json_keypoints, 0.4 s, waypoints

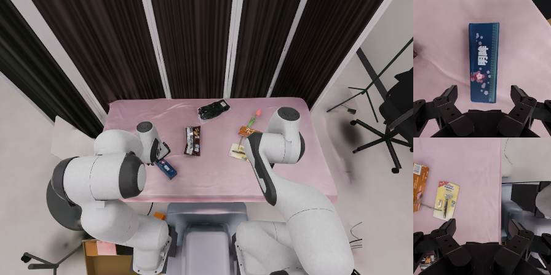R 327 -258 309, 0 0 -100, -100 -1 0, 85. L 401 274 84, 0 0 -100, -75 66 0, 85. Camera -91 -20 1162, 51 3 -86, 5 -100 0
{"right": {"points": [327.4, -257.2, 428.8, 379.5, -257.3, 308.6, 274.6, -258.2, 309.0]}, "left": {"points": [400.6, 274.0, 204.5, 361.6, 308.6, 84.3, 440.7, 239.6, 84.6]}}

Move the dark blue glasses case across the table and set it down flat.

{"left": {"points": [383.4, 252.9, 174.6, 344.4, 287.4, 54.4, 422.9, 217.7, 54.8]}}
